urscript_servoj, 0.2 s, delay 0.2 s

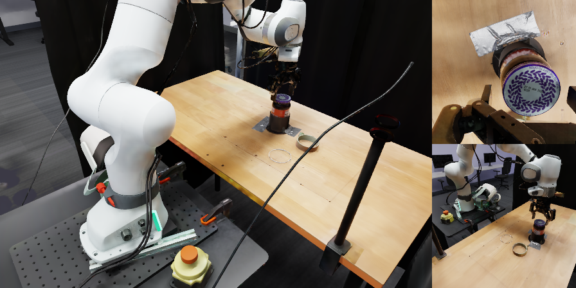R joints 19 32 -10 -98 6 130 101, 664 113 135, 0 -1 -100, 100 -8 0, 88. Camera -192 -560 674, 50 64 -58, 78 -62 0
servoj([0.3296, 0.5582, -0.1813, -1.7049, 0.0966, 2.2685, 1.7588])
rq_move(0)

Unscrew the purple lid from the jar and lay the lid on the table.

servoj([0.3277, 0.5640, -0.1805, -1.6902, 0.0990, 2.2611, 1.7566])
rq_move(1)
